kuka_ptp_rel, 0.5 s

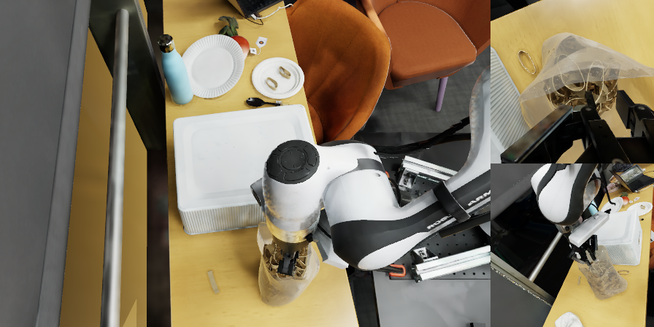R joints 3 17 11 -112 6 124 23, 566 167 228, -11 13 -99, 21 97 10, 29. Camera 656 355 1009, 2 -45 -89, -100 -4 0

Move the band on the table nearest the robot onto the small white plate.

PTP_REL {A1 -1.68, A2 -11.05, A3 0.01, A4 -10.84, A5 -2.00, A6 5.31, A7 -10.56}
GRIP(28.9)
